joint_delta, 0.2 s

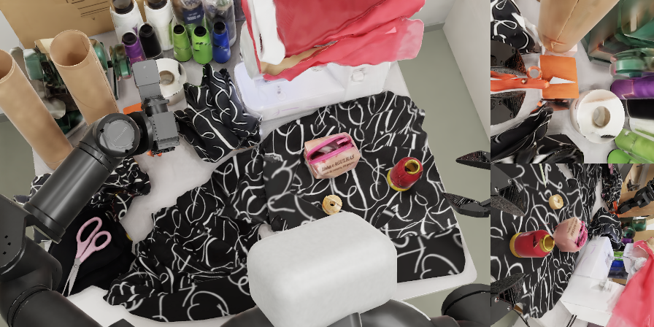R joints 24 -32 -36 -105 -15 11 79, 350 -373 124, 50 73 -47, 82 -57 0, 78. L joints -62 44 -67 -89 127 37 75, 545 228 83, 38 15 -91, 14 -98 -10, 20. Camera -12 96 1305, 35 -5 -93, -13 -99 0

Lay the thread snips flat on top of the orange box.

R500500500500500500500499 L444414489683478526462480
